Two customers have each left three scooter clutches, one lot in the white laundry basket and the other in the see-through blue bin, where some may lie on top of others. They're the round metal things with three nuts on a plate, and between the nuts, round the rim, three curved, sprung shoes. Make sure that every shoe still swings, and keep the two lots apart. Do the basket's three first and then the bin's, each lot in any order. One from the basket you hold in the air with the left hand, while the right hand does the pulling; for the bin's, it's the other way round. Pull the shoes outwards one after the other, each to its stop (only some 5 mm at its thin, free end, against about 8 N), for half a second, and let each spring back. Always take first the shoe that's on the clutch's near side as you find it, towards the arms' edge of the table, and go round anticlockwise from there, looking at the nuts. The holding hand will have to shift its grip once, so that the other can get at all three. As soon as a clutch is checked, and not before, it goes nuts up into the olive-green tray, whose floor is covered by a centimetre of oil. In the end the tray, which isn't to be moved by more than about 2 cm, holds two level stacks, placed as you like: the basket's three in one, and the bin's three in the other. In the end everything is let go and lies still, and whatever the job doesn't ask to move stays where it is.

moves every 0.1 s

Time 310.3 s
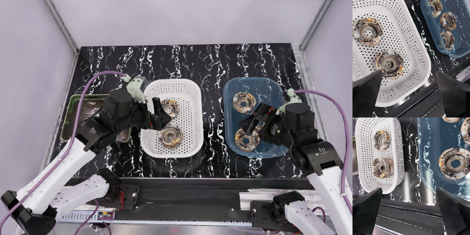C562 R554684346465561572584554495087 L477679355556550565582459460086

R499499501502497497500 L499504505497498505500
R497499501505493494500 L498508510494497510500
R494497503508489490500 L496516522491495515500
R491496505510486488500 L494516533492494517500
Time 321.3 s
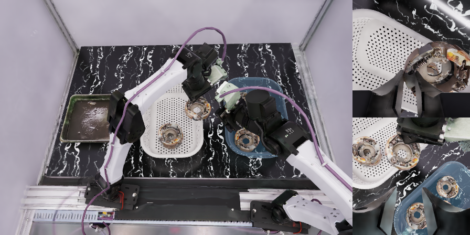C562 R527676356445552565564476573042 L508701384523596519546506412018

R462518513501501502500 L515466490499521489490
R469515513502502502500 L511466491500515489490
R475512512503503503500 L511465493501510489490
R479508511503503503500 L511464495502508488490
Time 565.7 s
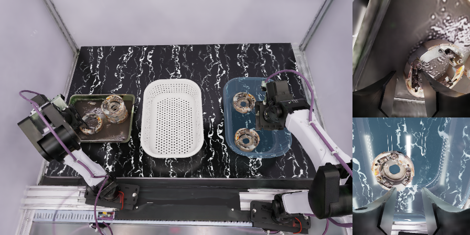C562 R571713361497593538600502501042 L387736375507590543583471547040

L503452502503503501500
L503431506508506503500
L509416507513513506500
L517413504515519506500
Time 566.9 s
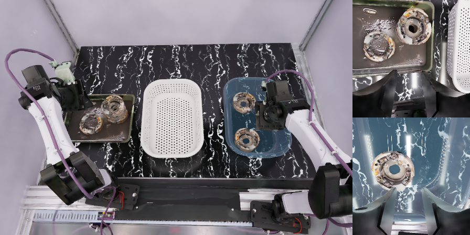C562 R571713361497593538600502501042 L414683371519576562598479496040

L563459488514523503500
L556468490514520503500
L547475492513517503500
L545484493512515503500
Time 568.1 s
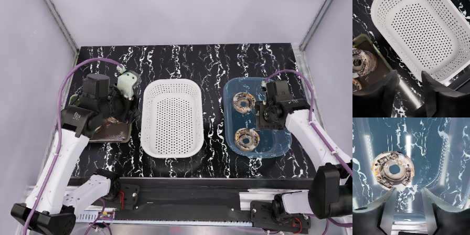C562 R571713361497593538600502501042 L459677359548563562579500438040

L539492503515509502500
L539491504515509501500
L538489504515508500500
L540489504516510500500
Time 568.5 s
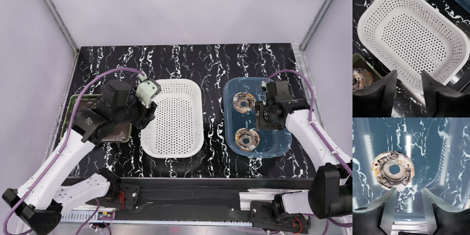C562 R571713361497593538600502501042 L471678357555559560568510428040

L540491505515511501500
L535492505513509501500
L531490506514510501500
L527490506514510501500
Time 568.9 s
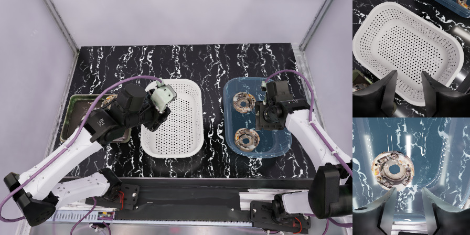C562 R571713361497593538600502501042 L481678355560556557559518421040

L525490505514511501500
L520491505512510500500
L518491505512510500500
L516491504512510500500
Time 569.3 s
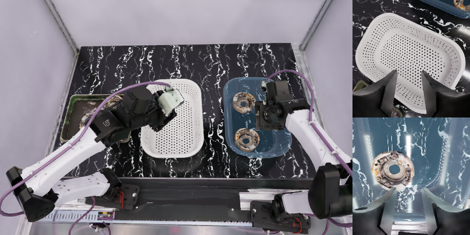C562 R571713361497593538600502501042 L485678355564553556551526418040

L517491502511511500500
L517492501511511500500
L516492501509510500500
L517492500509511500500
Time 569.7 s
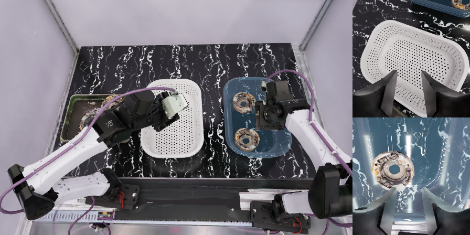C562 R571713361497593538600502501042 L488679355566552555544532416040

L517492500509512500500
L515491500508510499500
L513491499506508498500
L511491499505506497500
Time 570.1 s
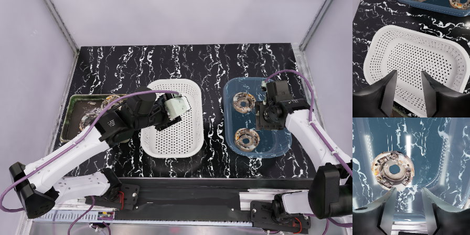C562 R571713361497593538600502501042 L489679355568551553538537415040

L509492499504505497500
L509492500503504497500
L509493500503504497500
L507493500503503497500
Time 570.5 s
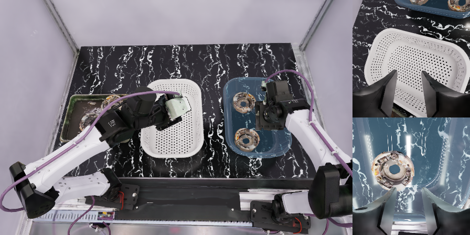C562 R571713361497593538600502501042 L491678355570549552537538415040

L505495500502502498500
L503497500
hold
hold
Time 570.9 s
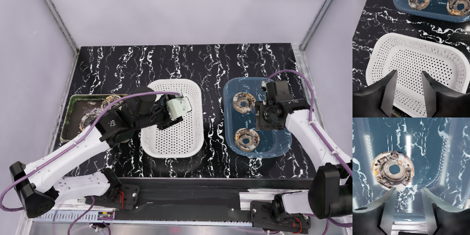C562 R571713361497593538600502501042 L492677355572547551536538415040

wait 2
R499512500501500499500
R499524499503500499500
R499538498
R501543497
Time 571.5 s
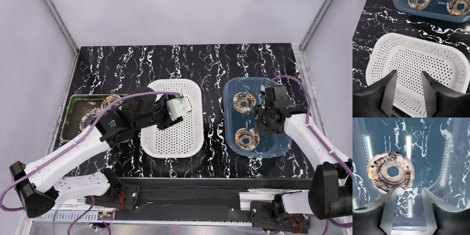C562 R571720359497592538600503501042 L492677355572547551536538415040

R500537502503500499500
R499528506504500499500
R500527505
R500526502
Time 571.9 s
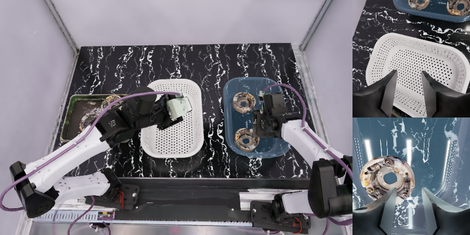C562 R571726360497591542600503501042 L492677355572547551536538415040

R500525500
R500523499
R500521498
R500520497
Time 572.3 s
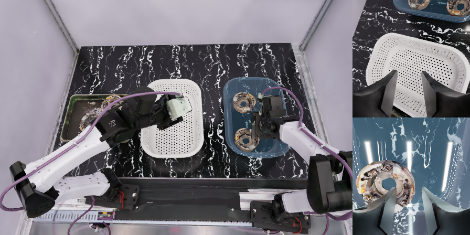C562 R571730361497590543600503501042 L492677355572547551536538415040

R501519496
R501520495
R501520495497500499500
R501518494497500499500
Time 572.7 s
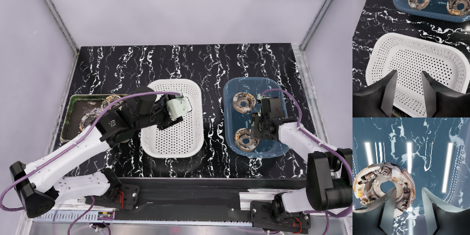C562 R571733361497590543600503501042 L492677355572547551536538415040

R501515494497500498500
R501513494497500498500
R501512494497500498500
R501512493497500498500
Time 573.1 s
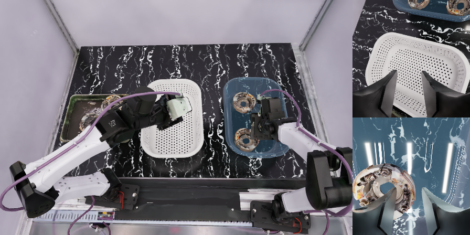C562 R571733362497590544600503501042 L492677355572548551536538415040

R501512493497500498500
R501511493497500498500
R500507496
R499503499
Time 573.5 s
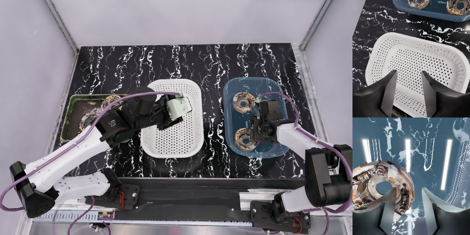C562 R571736360498591541600502501042 L492677355572548551536538415040

hold
hold
hold
hold
hold
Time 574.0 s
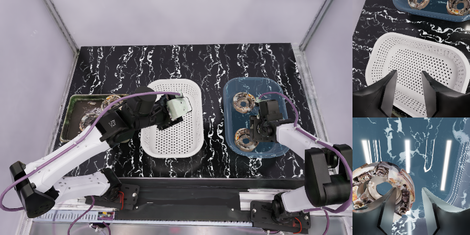C562 R571736360498591541600501501042 L492677355572548551536538415040

R499500500499499501460
R497500500498499501460
R497500500498499501472
R499500500498499500480
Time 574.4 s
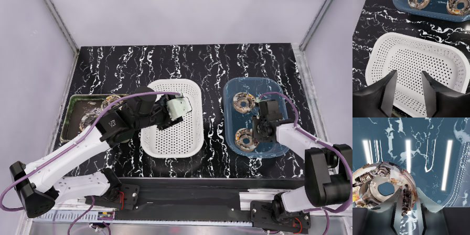C562 R571736360498591541600502500021 L492677355572548551536538415040

R496491509502499502480
R493482517506499504480
R492468520508499505490
R491454523510499505490
R491453524510499505490
R490439529512498505490
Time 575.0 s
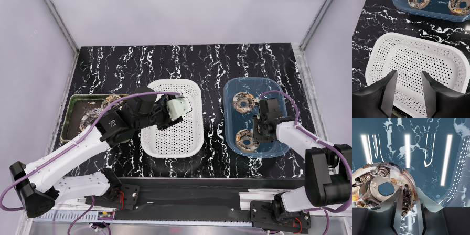C562 R571735359498593537600502500021 L492677355572548551536538415040

R489427533515497505490
R489432532515497505490
R488427531516496505490
R489439525514496505490
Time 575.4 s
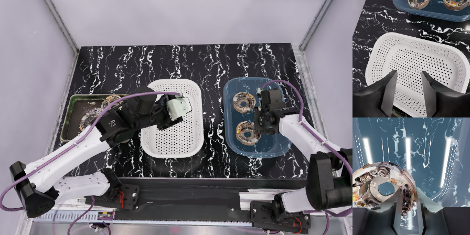C562 R571725363498592539600502501021 L492677355572548551536538415040

R482437521511491504490
R475431522511487504490
R476437522512488505490
R472434524513486505490
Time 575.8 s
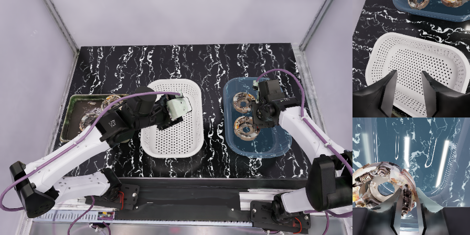C562 R567715365496592539600501509021 L492677355572548551536538415040

R478447519511489505490
R471447517509487504490
R462447520508486505490
R454445522508484505490
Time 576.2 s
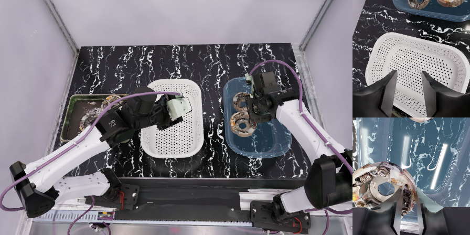C562 R560707367493593537598500519021 L492677355572548551536538415040

R461450521509487506490
R459455520509486506490
R458461519508486506490
R450464521506483505490
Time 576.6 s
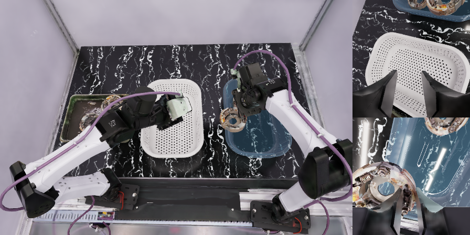C562 R550703370489593535595499532021 L492677355572548551536538415040

R456465520508486506490
R455464520508485507490 L501500500
R455463519508485507490 L502500500
R449463521508483506490 L504501500
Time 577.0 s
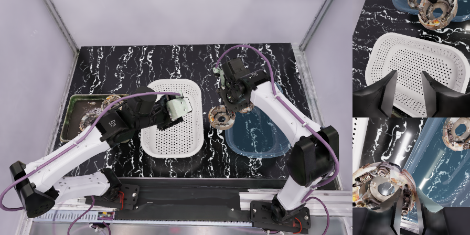C562 R538702374487594531590498544021 L492677355572548551535538414040

R454464519509485508490 L504501500
R454466516507481507490 L514503501500500498500
R455465514505478506490 L524505501
R462464515506479506490 L536508502500499496500
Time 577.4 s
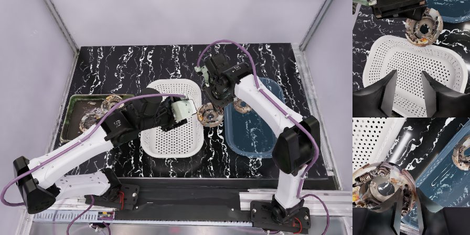C562 R526702378484595527581497558021 L496679354572549549533538414040

R469465511507483508490 L540510503500498496500
R481466502506488508490 L534506505501497495500
R489465501506492508490 L530502506501496494500
R489464504507494509490 L526497506501496493500
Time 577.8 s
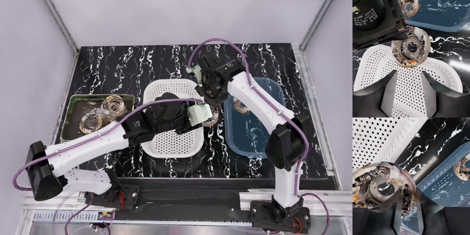C562 R523703378482595525576497565021 L507684354572550548532538413040

R488465506507495510490 L524496506501496494500
R488465506507496510490 L521495505501497494500
R488465506507496510490 L518492505501497494500
R489467505507497509490 L514490505501497494500
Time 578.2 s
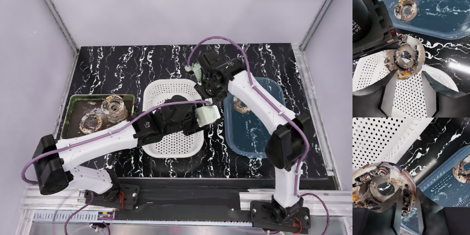C562 R521700379479594526574498568021 L512687354572549548533537413040

R492474504506498507490 L513490505501497494500
R497481501504499505490 L513491504501497494500
R499485500503500503490 L513493503501498495500
R501486501503501503490 L513493503501498495500
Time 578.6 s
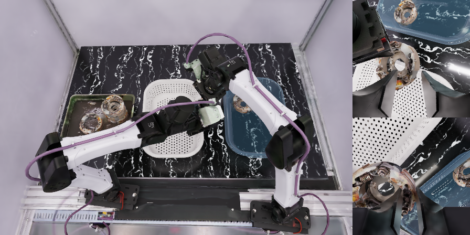C562 R519697379474593527572500569021 L515687354573548549534537414040

R501488501503501502490 L511492504501498495500
R501491501 L508491504501498495500
R499497501 L506490504501498495500
R499501501 L504490503501498495500
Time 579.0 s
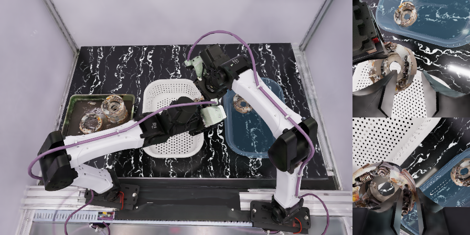C562 R520693379473592529572499569021 L516687355573548549534537414040

R500504501 L504490503500498496500
R500504501 L504491503500498496500
R500504501 L503492502500499497500
R500504501 L502496502
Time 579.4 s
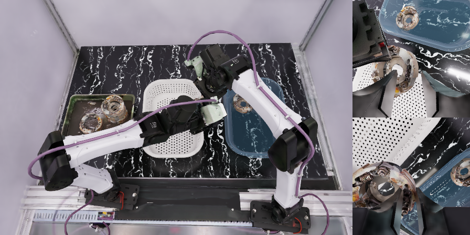C562 R519693379473592529572499569021 L517685355574545550536537414040

R500504501
R500504501
R500504501
R500504501
R500504501 L502504502499499500500
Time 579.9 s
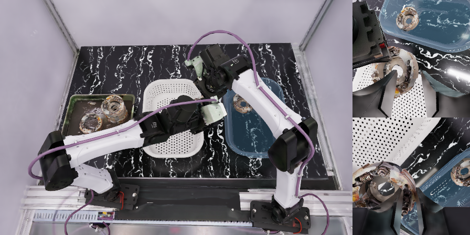C562 R519693379473592529573500569021 L517685355574545550537536414040

R500504501 L504508503498499499500
R500504501 L507512505
R501504501 L507513505
R501504501 L507512504
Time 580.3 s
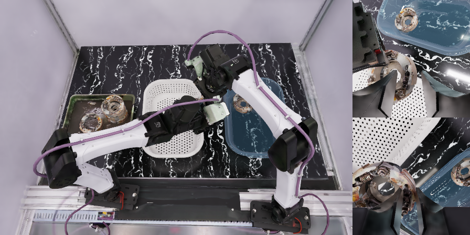C562 R519693379473592529573500569021 L520687356574545551537535414040

R500504501 L505512504
R500504501 L502511503
R500504501 L502512503
R500504501 L501513503
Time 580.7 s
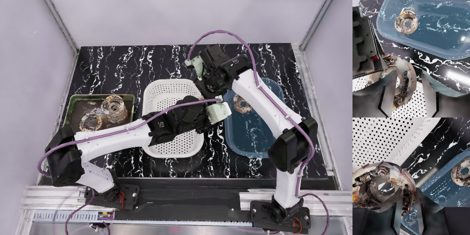C562 R519693379473592529573500569021 L522688357574544551538535414040

R500504501 L501515504
R500503501 L499514503
R500503501 L497512502
L496511501
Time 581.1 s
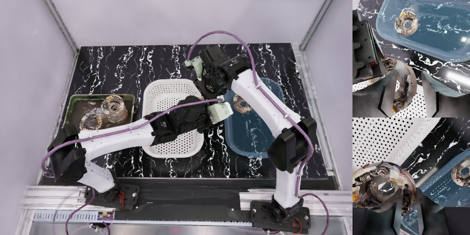C562 R519694379473592529573500568021 L523689358574543551538535415040

L496510500
L495511500
L495511500498500503500
L496511499498500503500
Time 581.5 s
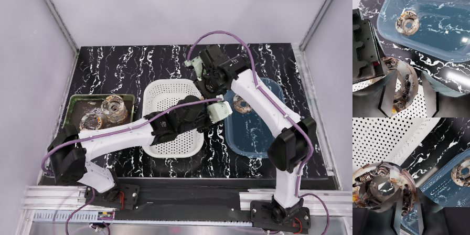C562 R520694379473592529573500568021 L523690359574543552539535415040

L497509498
L498508497
L498506497
L499504498
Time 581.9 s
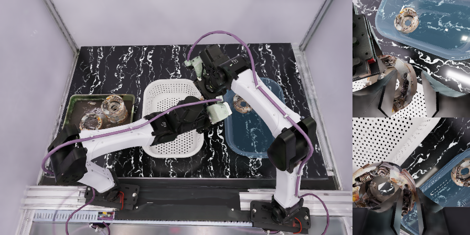C562 R519694380473592529573500568021 L522691359574545551538535414040

L499502498
L499502498
hold
hold
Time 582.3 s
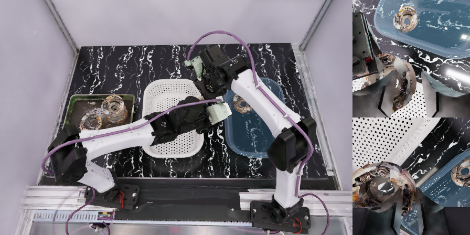C562 R519694380473592529573500568021 L522692358573546551538535414040

hold
hold
hold
L499499501501500500460
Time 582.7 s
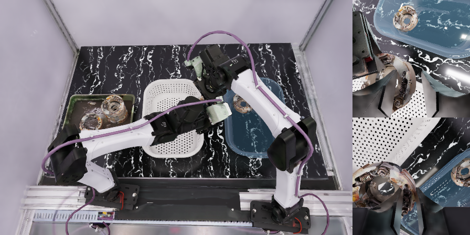C562 R519694380473592529573500568021 L522692359573546551538535414033

L498500502501501500460
L499501500500501500474
L499501499501502500476
L501501498501497500476
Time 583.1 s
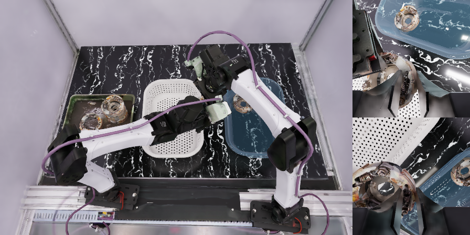C562 R520694380474592529573499568021 L522692359573545552539534415025

L503501498500492500476
L504500499500486501490
L506500499500482501490
L505499500499483501490
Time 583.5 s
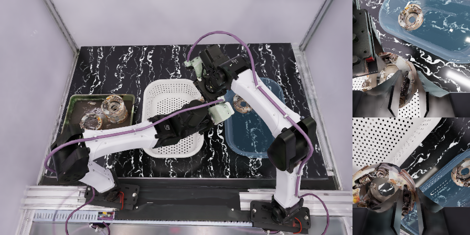C562 R519694379473592529572500569021 L523692359567545559548535420025

L503499501499486501490
L501498501499490501490
L501498500499494501490
L501498500499496501490
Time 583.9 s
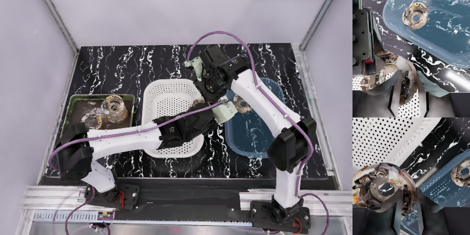C562 R520694379473592529572500569021 L524692359563545564554535423025

L501498500499497501490
L501498500499497501490
L500499500
L500499500
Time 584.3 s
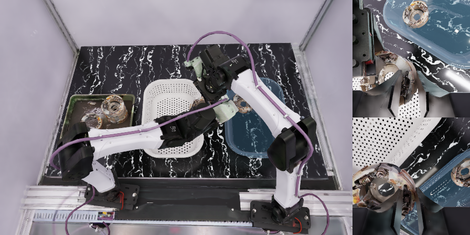C562 R519694379473592529572500569021 L524692359561546565555534424025

hold
hold
hold
hold
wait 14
